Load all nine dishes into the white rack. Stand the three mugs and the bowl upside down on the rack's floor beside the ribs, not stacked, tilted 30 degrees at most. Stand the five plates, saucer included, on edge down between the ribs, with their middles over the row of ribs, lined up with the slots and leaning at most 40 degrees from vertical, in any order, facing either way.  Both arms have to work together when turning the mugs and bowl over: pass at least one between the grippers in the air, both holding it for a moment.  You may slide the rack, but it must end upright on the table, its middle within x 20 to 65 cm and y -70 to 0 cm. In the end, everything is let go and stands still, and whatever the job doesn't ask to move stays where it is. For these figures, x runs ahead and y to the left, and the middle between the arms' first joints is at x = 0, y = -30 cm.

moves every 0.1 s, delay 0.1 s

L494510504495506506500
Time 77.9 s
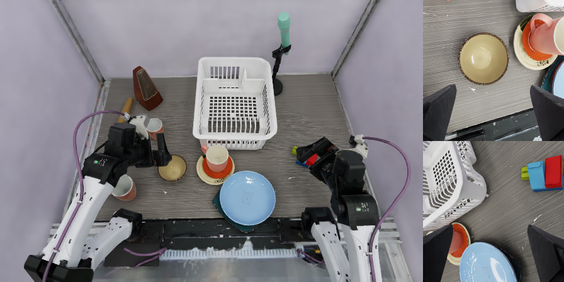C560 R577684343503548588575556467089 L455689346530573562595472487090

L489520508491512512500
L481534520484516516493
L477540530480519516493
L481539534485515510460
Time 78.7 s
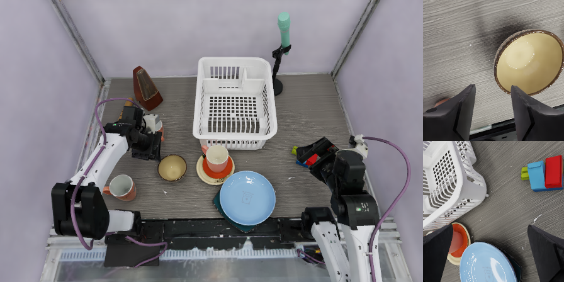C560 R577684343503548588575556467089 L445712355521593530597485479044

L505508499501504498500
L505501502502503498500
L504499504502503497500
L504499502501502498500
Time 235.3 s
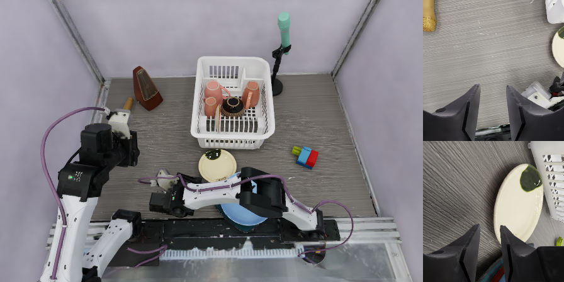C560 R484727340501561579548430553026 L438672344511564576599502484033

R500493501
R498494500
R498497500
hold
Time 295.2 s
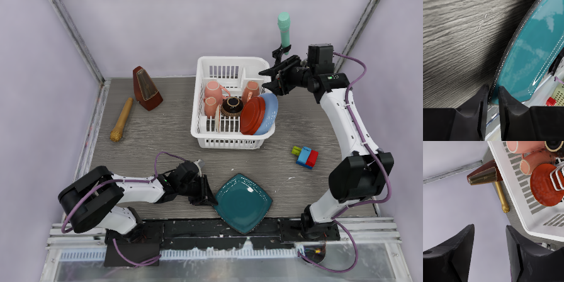C560 R541657402444549567527587459039 L502733320568573511573431502014

R498479491496503515500 L498502500
R500482493498502509500 L498502500
R500483494500502506500 L498502500
R501484494501502504500 L498502499
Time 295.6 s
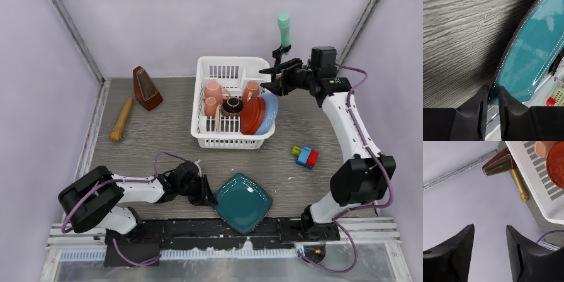C560 R540655400439545565514587453039 L502733320568573511573431502014

R501485495502502503500 L498502499
R502485494502502503500 L498502500
R502487495502501502500 L498502500
R502491497 L498502499
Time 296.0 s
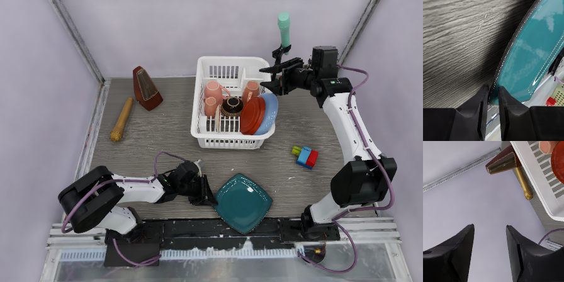C560 R540651399438542566511588454039 L502733320568572511573431502014

R501498499 L498501499
R500502501 L498501499
R500502501 L498501499
R500502501 L498501499
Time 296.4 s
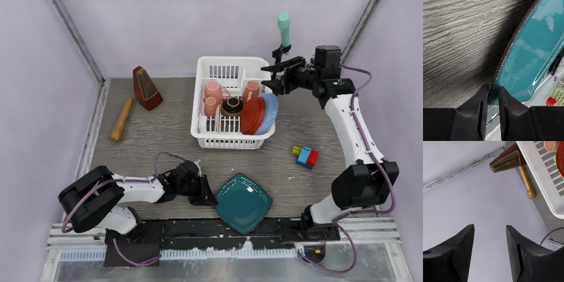C560 R540650399438541567510589455039 L501733320568572511573431502014

R500502501 L498501499
R500502501 L498501499
R500502501 L498501499
R500502501 L498501499
R500502501 L498501499
R500502501 L499501499
R500502501
R500502501
R500502501 L493497495497500505490
L487492490494500508490
L489476491495500508490
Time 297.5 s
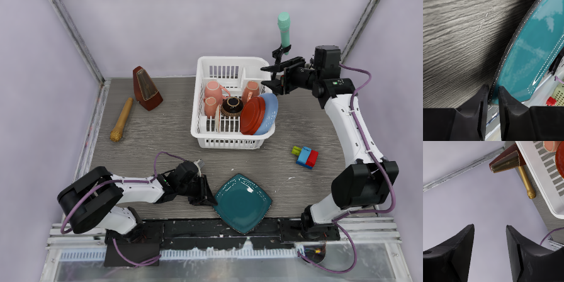C560 R540651399438542567510588454039 L501733319567573511573432502014

L494463495496500505490
L503449501500502500490
L510439505504503494490
L510431509512506490492
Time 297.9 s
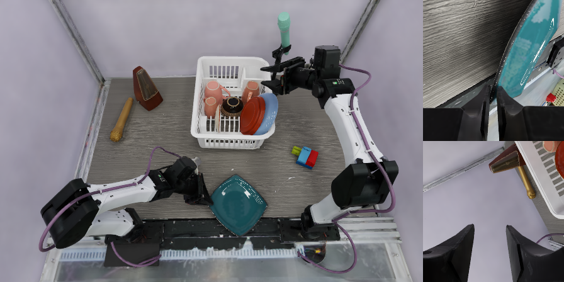C560 R540651399438542567510588454040 L498721318564577510577436502008

L509424513520508487494
L506413522533511487500
L506402530544513486500
L509387539555516487500
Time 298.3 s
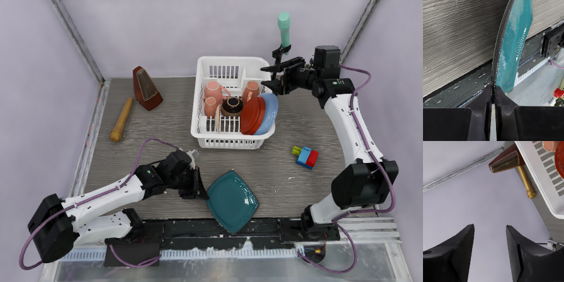C560 R540651399438542566510588454040 L494711319563576516578439487005

L511374545563518487497
L507368550567517493497
L502368551570515498497
L496371553569510505497
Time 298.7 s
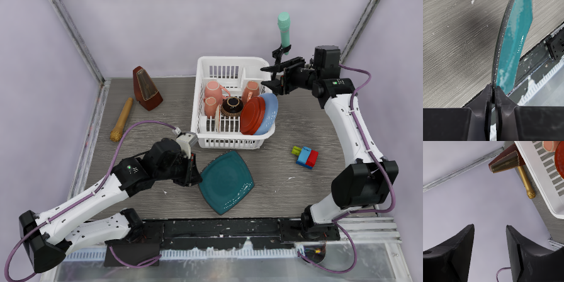C560 R540651399438542566510588454040 L490689329564566539575460447005

L491371555568506509497
L489371561564497511497
L490371567561489512497
L495381575554479509497
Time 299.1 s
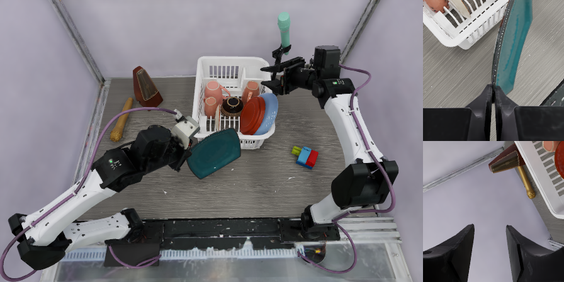C560 R540651399438542566510588454040 L482665345552553567570519431005

L499389579550472505497
L511408585545469500497
L522419587543468497497
L539438581539479499497
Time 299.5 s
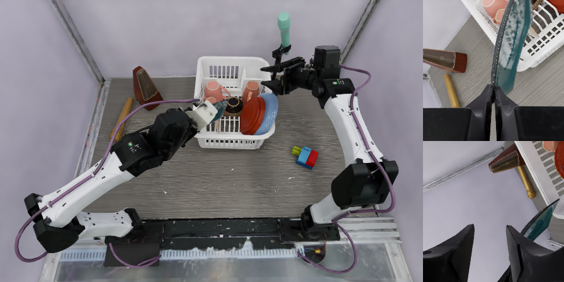C560 R540651399438542566510588454040 L483658366523541588566560454005

L550450574536488502497
L552456557531498503497
L551460543527505503497
L541459529522506499497
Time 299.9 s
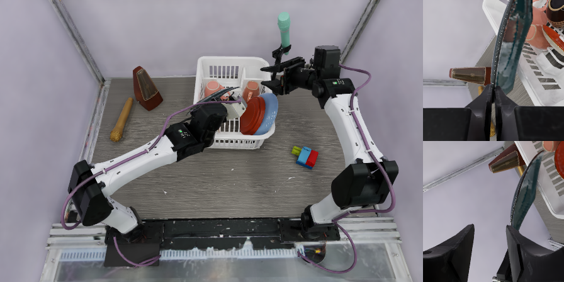C560 R540651399438542566510588454040 L497666383513532594546582466005

L534460520519505495497
L525455513516503489497
L519451510515502484497
L515448508514500480497
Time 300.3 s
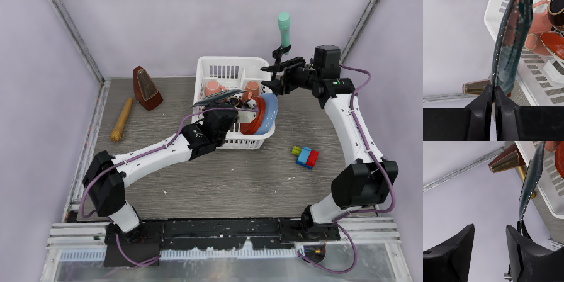C560 R540651399438542566510588454040 L502669386515531594532588466005

L514447508514500479497
L514447508514500478497
L514447508514500478497
L514447508514500478497
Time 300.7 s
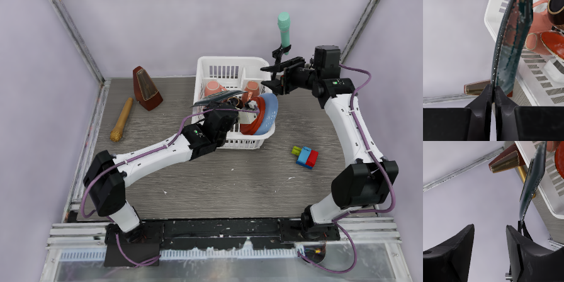C560 R540651399438542566510588454040 L502669386515531594532589466005

L513449508514500479497
L511457506512500481497
L508469504510500484497
L506479503507500488497
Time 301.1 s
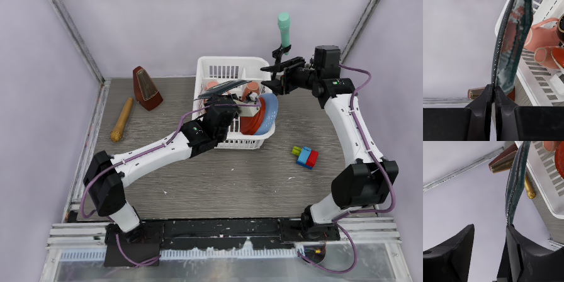C560 R540651399438542566510588454040 L504660388517522596541587473005

L504484502506500491497
L502488501504499492497
L501490501503500494497
L500494501502499496497
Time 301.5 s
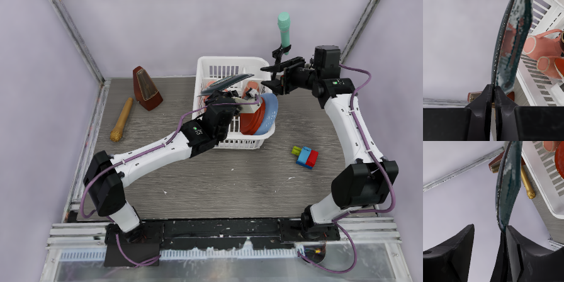C560 R540651399438542566510588454040 L505657388518517597546585476005

L499496500
L500498499
hold
hold
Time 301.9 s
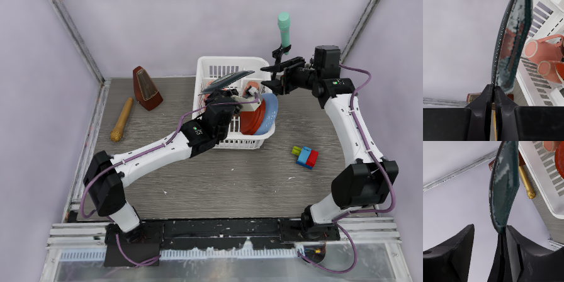C560 R540651399438542566510588454040 L505656389518516597548585477005

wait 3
R491502509501501501500
R482504517
R473510524
R466515528499501502500
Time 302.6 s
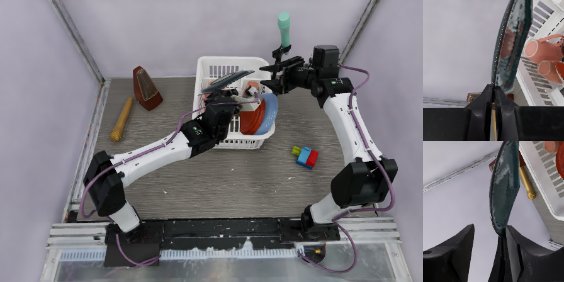C560 R537652401438542566511588455040 L505656389518516597548585478005

R467515525499502502500
R470510522500503502500
R474505517501503502500
R476502513501502502500
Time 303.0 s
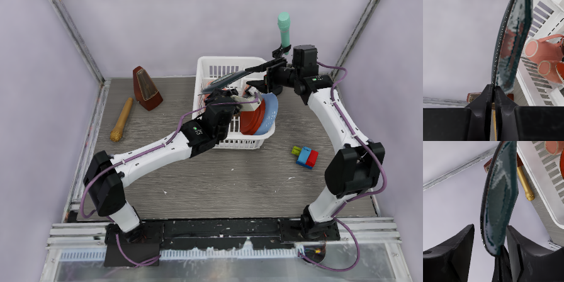C560 R527658406436544563512587452040 L505656389518516597548585478005

R484499510501502502500
R491499508501503501500
R496498507501503501500
R498497506501503501500
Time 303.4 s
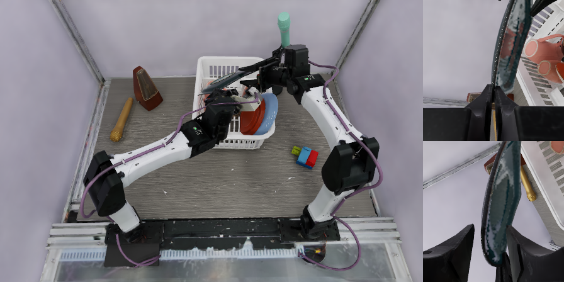C560 R524659407436544563512587452040 L505656389518516597548585477005

R497497505501503501500
R497498505501503501500
R497499504500502501461
R497500502500501501461
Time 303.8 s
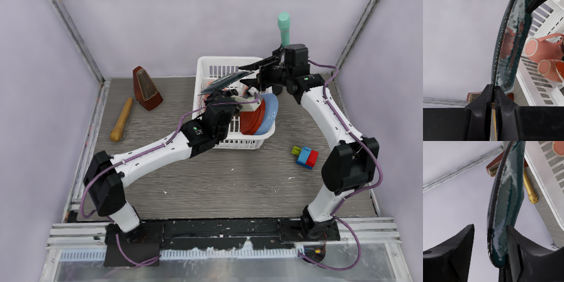C560 R524658408437543565511588453033 L505656389518516597548585477005

R499501502500501501474
R500500501500501501495
R500500501500501501495
R500499501500500501495
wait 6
L501499500500501500529
L501499500500501499529
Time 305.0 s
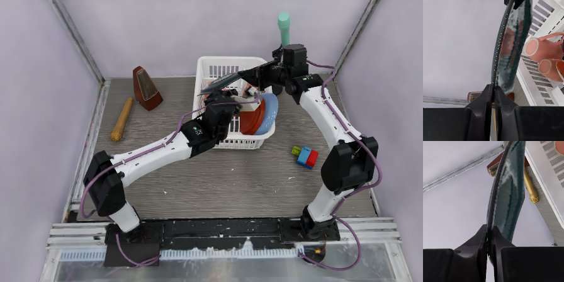C560 R523658409437543564510587452006 L505656389517516597548585478007

L501501500500501500525
R500493497 L501513500497501504500
R500491495504498499495 L498519490495499507500
R499492495504498499495 L494518478495497507500
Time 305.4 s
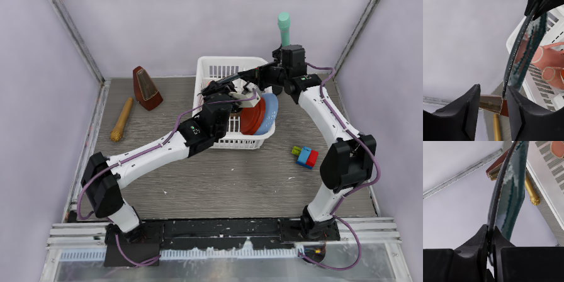C560 R523661410438544565509586449006 L505651388518511598553583481033

R499492495504498499495 L496524462490501506500
R499492495503498500495 L496532451484505504500
R509490487505493493495 L480548455473508497500
R518488479507488487495 L465561463463509491500
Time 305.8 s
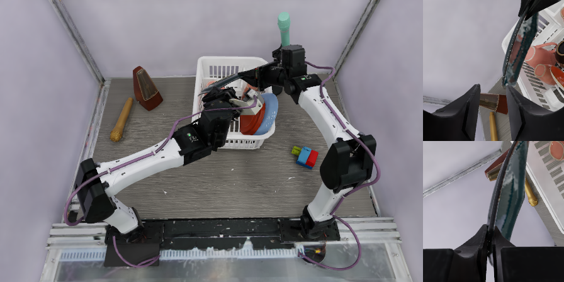C560 R523661410438545565512586451006 L505647376525514596556578474033

R533475473517483475495 L448571476454505483500
R547456471528478467495 L439574483449501478500
R547455472536473461495 L439576487448494475500
R542465470538468456495 L444580486447491474500
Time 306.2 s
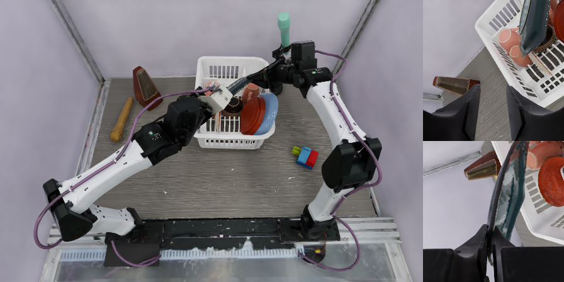C560 R536656406443551564542586470006 L485652374532533589575548455033

R521491477531471462495 L454577487451489477500
R505512487522475470495 L460572487456489480500
R495535492511483482495 L471562487464491486500
R491549493504489489495 L477553487471493491500
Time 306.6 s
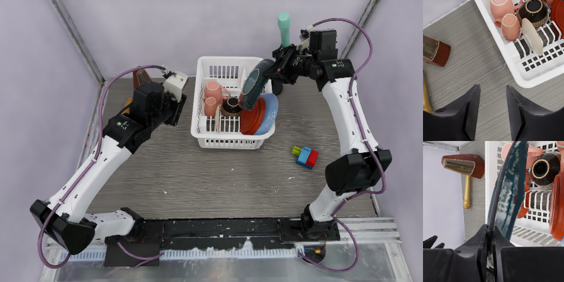C560 R542654402444551565570571504006 L469662376531551580589513457033

R492550491499493494495 L489544486478496495500
R493537492498496497495 L495540487482499499500
R496511498503498499495 L499537487485500501500
R497494502506498500495 L498536488486500502500
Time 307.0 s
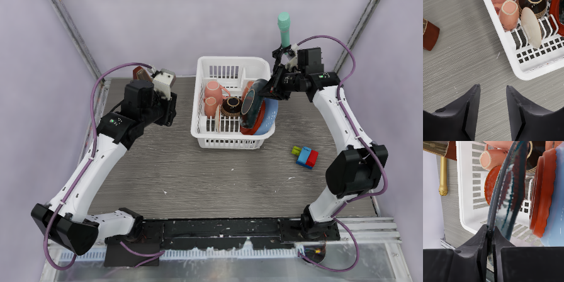C560 R540672398444560557573568502006 L467664375532555577591505459033

R497487502507498500495 L497536489486500503500
R497487501506499500495 L497535490487500503500
R497489500505499500495 L496531491488500503500
R497490499504499501495 L497522495491500503500
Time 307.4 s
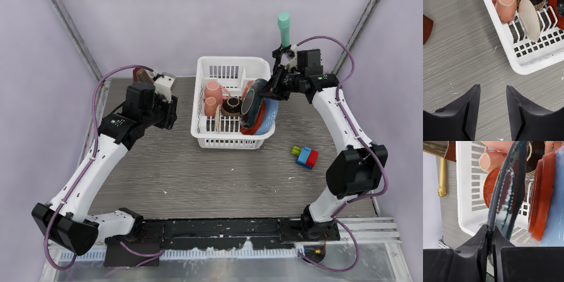C560 R540672399444558559574568504006 L467668373532559574591502458033

R498491499503499501495 L498513498495499502500
R499495500 L500506500
R499498500
L500498501
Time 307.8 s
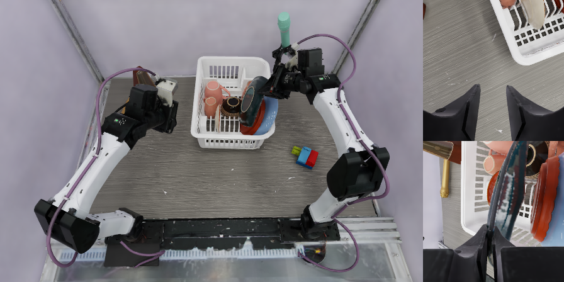C560 R540669398443556560573568506006 L466673372531565570591501459033

L500498502
L500498501
L500498501
L501498501
L501498501
L500498501
L500498502
L500498502
R496504503504497500495 L501498501
R493506506507495500495 L500498501
R492514506507494500495 L500498501
R492521503505495500495 L500498501
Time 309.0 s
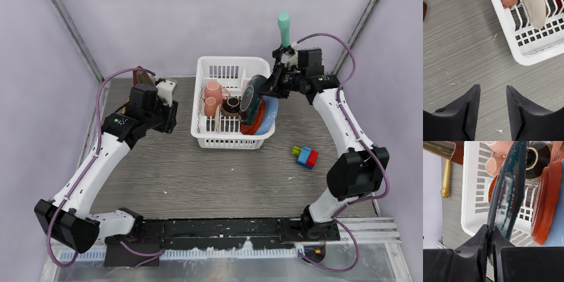C560 R538670400441553561573568512006 L466673372530565570591501459033

R495521500502496500495
R497518499
R498511500
R499509501
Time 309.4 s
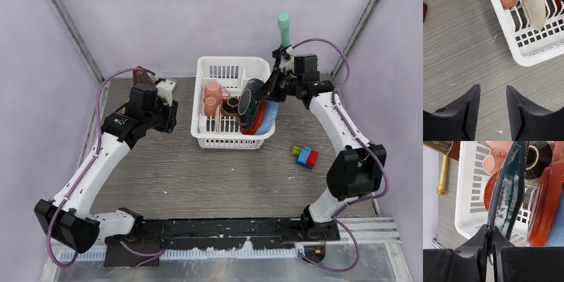C560 R537675400439552560572567514006 L466673372530564570591501459033

R499509500
R499510500
R499511499
R499512499
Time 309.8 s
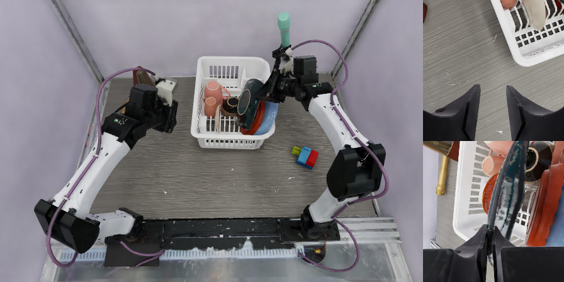C560 R537676400439552560572567515006 L466673372530564570591501459033

R499513499
R499512499
R498513500
R498515501501500500495
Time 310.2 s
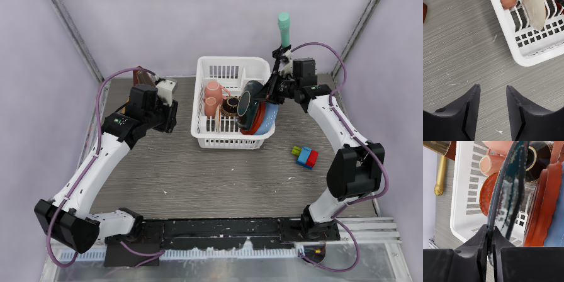C560 R537679400439552560572567515006 L466673372530564570591501459033

R498519501
R499522500501500501495
R501525498499500501495
R503527498498501501495
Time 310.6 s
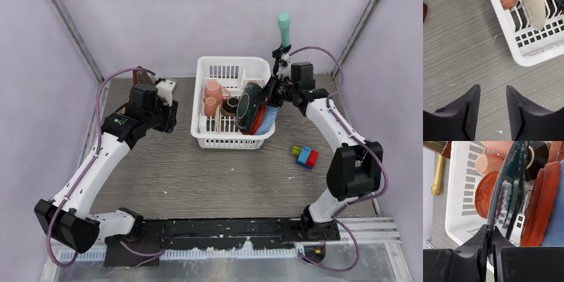C560 R537684400439551560572567516006 L466673372530564570591501459033

R503519498
R503512499
R502507500
R502506501
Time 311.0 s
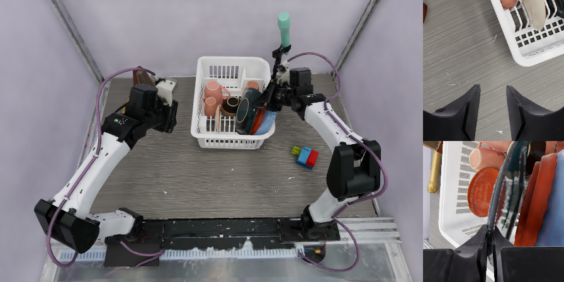C560 R537687399438552559572568516006 L466673372530564570591501459033

R502505501500501501517
R502506501500501501517
R502506500499501501516
R505514495494502499500
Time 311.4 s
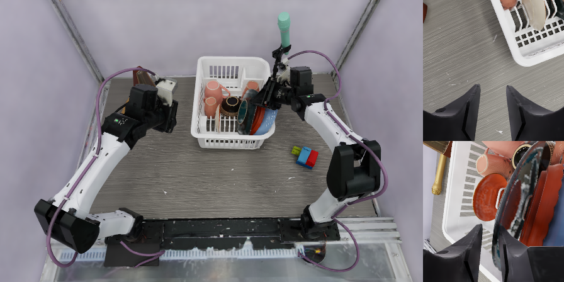C560 R535685401436546561570568522022 L466673372530564570591501459033

R506516494492503498500
R506516494492503498500
R505515494493502498500
R504513494494502498500
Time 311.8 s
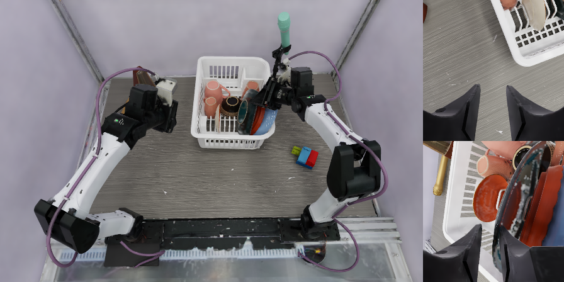C560 R536686400436547561570569520022 L466673372530564570591501459033

R503509496495502498500
R502505499497501498500
R501502500
hold
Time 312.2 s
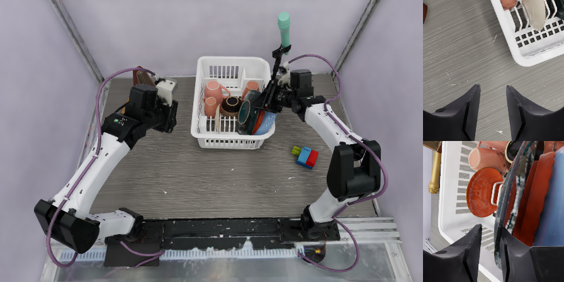C560 R537689399438551559571569515022 L466673372530564570591501459033

R499498503
R498497503
R498496503
R498496503
R499496504
R499496504
R500497503
R499497503
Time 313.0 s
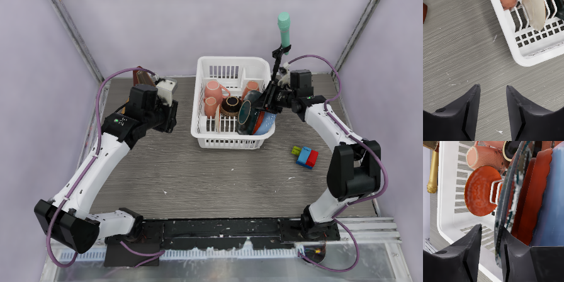C560 R537689399438552559571569514022 L466673372530564570591501459033

R500499503
R499499502
hold
hold
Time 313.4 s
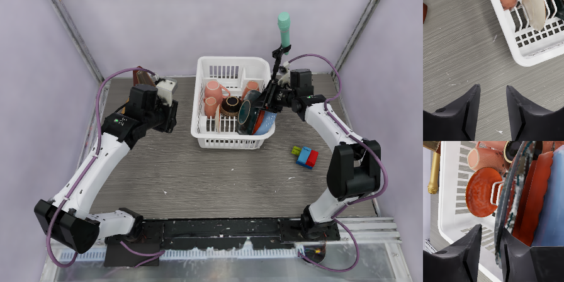C560 R537689399438552559571569514022 L466673372530564570591501459033

hold
R507496494499499500500
R514491487498497500500
R523484483498499498500
R530476480499500496500
R544469475504505488500
